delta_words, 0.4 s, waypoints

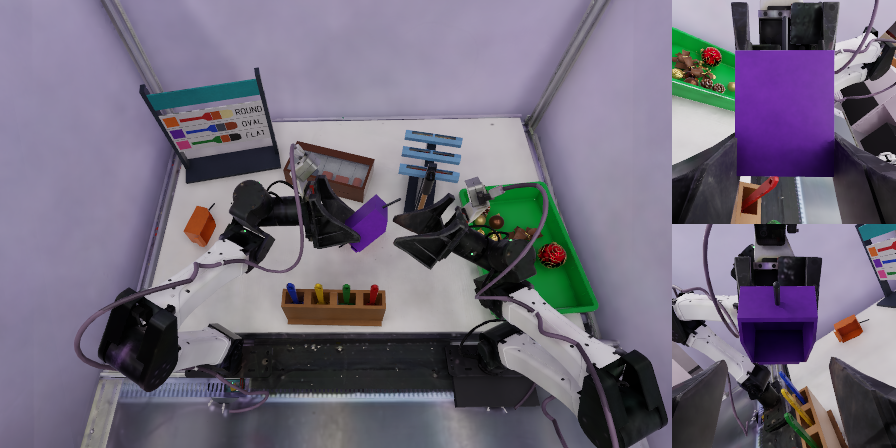R 107 643 344, -87 -36 33, 10 54 84, 83. L 20 645 353, 99 -12 -3, -9 -56 -83, 66. Camera 973, -2 88 48, 100 3 0

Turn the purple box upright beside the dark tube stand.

R open 1 L up 5 away 4 ccw 1 tipright 1 close 41
